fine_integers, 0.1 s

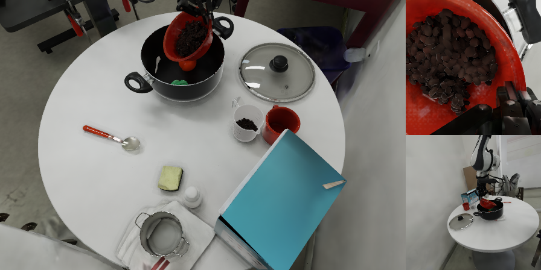R 610 132 200, 7 23 -97, 38 89 24, 4. Camera 1065 -239 674, -36 28 -89, 61 79 0
60950,13224,20038,6139,30317,3827,421

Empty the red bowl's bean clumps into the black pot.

59465,9975,20538,5637,28930,7711,40
